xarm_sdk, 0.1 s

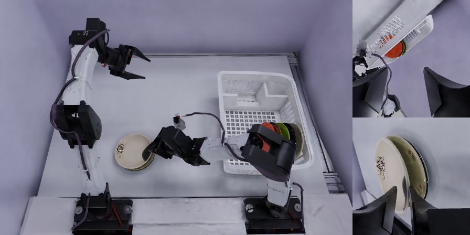R 222 140 66, 51 61 -61, -9 -66 -74, 22. L 434 159 286, 23 -69 -69, 76 -32 57, 55. Camera -161 48 968, 50 -1 -87, -1 -100 0
right.set_servo_cartesian([221.9, 139.6, 65.5, -129.3, -16.2, -26.9])
right.set_gripper_position(202)
left.set_servo_cartesian([433.9, 158.9, 285.8, 140.3, 26.5, 47.0])
left.set_gripper_position(516)

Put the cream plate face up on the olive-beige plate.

right.set_servo_cartesian([215.5, 108.4, 84.8, -130.5, -16.7, -26.0])
right.set_gripper_position(207)
left.set_servo_cartesian([433.9, 158.9, 285.7, 140.3, 26.6, 46.9])
left.set_gripper_position(509)
